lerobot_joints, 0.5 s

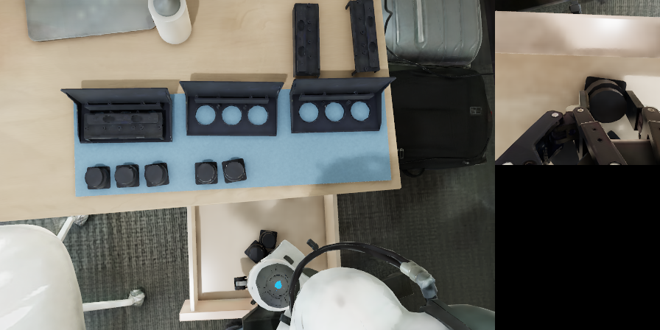R joints 16 69 1 -124 -31 186 58, 308 174 -210, -17 4 -98, 17 99 1, 40. Camera 525 199 793, 6 -6 -100, -24 -97 4
{"j1.pos": 15.9, "j2.pos": 69.1, "j3.pos": 1.3, "j4.pos": -124.4, "j5.pos": -31.2, "j6.pos": 186.2, "j7.pos": 58.0, "grip.pos": 45}

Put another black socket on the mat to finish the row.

{"j1.pos": 11.1, "j2.pos": 52.2, "j3.pos": 4.8, "j4.pos": -136.4, "j5.pos": -30.8, "j6.pos": 180.3, "j7.pos": 58.5, "grip.pos": 0}
